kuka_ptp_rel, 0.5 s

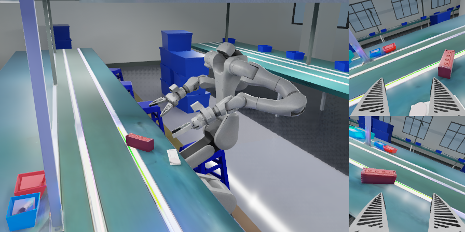R joints -149 2 20 -164 -11 -26 31, 364 -251 159, 89 17 -43, 31 -90 29, 119. L joints 149 52 -23 -166 -43 35 31, 394 193 174, 88 -17 -45, -30 -92 -24, 119. Camera 905 1630 832, -32 -88 -34, -94 34 0

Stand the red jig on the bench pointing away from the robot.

R: PTP_REL {A1 6.53, A2 -5.21, A3 7.16, A4 3.78, A5 6.17, A6 -2.15, A7 9.52}
L: PTP_REL {A1 -20.60, A2 8.71, A3 7.67, A4 5.20, A5 -16.71, A6 6.41, A7 -0.05}
L: GRIP(113.4)
